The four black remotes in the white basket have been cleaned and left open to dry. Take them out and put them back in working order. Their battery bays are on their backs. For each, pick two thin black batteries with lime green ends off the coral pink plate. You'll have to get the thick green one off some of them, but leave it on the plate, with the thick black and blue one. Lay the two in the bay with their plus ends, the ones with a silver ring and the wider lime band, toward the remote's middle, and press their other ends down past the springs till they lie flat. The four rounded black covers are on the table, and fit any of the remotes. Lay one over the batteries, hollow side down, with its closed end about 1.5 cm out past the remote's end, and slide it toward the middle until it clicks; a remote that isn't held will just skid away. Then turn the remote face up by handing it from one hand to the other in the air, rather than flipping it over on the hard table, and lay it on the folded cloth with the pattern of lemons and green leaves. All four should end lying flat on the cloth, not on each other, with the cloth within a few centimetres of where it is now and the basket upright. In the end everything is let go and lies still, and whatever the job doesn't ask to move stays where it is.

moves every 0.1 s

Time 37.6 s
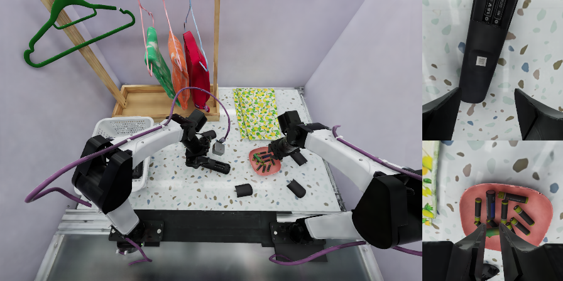C562 R566664321516596521533515407016 L482667315539591486494488401071

L497484515506517466500
L501484512504514464500
L505485507503514463500
L510487503503511470500
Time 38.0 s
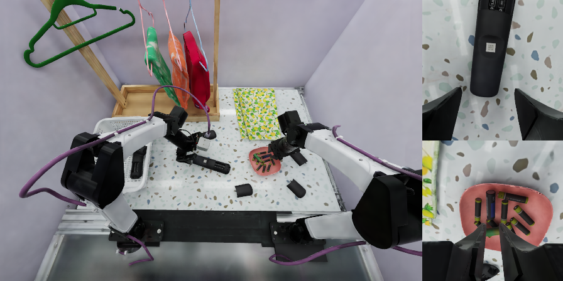C562 R566664321516596521533515407016 L477666319560578483482492402071

L510490501501510472500
L509493499499509474500
L507495499498509474500
L504495499498507474500
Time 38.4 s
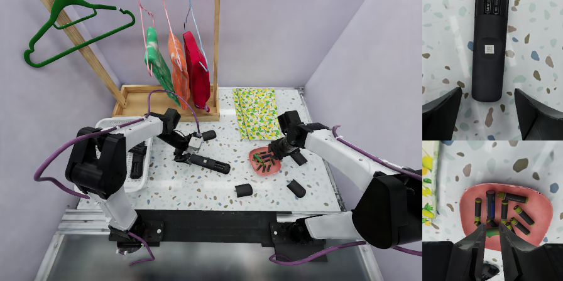C562 R566664321516596521533515407016 L477669319572566476474493404071

L506492500499507474500
L508488502500507473500
L509485504501505478500
L508482505501502483500
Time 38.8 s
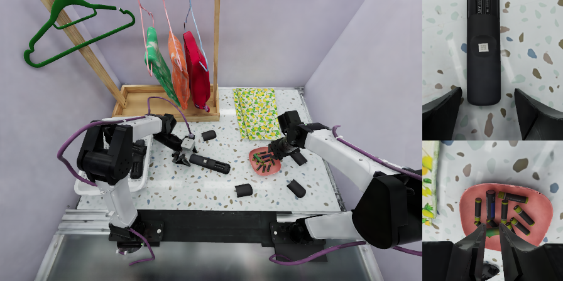C562 R566664321516596521533515407016 L477672318579553469467494406071

L508480504502500487500
L508479506502499489500
L507481507502499491500
L506482507501499492500
